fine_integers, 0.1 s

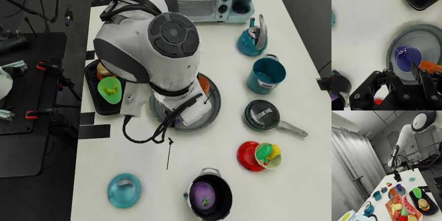R 601 -189 141, 3 16 -99, 23 96 16, 44. Camera 559 -465 692, 4 45 -89, 100 -9 0
60133,-18913,14099,3685,30942,2506,4361

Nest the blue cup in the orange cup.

60377,-19232,13645,3782,30961,2469,4366
